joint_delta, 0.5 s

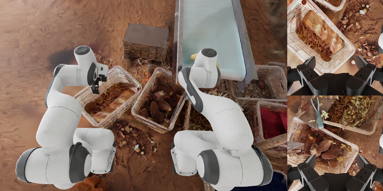R joints -1 -40 1 -153 -1 113 45, 335 -290 643, 0 -3 -100, -100 -1 0, 85. L joints 1 -41 0 -153 0 112 44, 331 289 643, 1 1 -100, -100 -3 -1, 85. Camera -183 8 1537, 46 0 -89, 2 -100 1

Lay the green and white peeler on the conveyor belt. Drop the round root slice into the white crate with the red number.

R490544496459465608478500 L468590472440471577491500
